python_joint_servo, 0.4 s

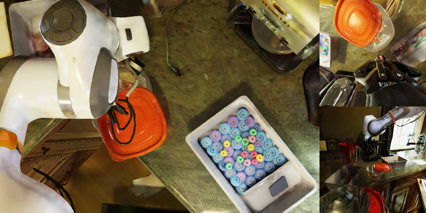R joints 8 11 -7 -110 0 124 33, 611 5 146, 2 -2 -100, 52 85 0, 16. Camera 468 -213 999, 5 16 -99, 6 -99 -16
arm.servo_j([0.137, 0.191, -0.126, -1.919, -0.007, 2.156, 0.571])
arm.gripper.move(0.016)

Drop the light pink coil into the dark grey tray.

arm.servo_j([0.191, 0.373, -0.084, -1.663, 0.015, 2.056, 0.672])
arm.gripper.move(0.000)
